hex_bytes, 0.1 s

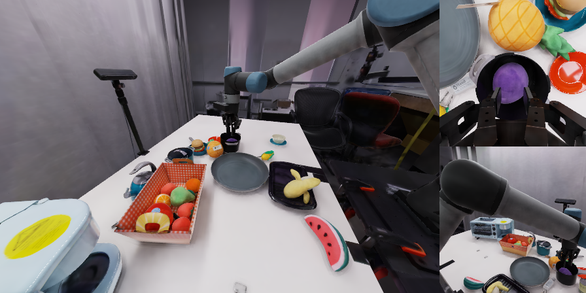R 57 309 693, 0 100 -1, -59 1 81, 32. Camera 427, 0 50 86, 100 0 0

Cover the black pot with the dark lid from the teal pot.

85F81C7FA7FF80186BA04
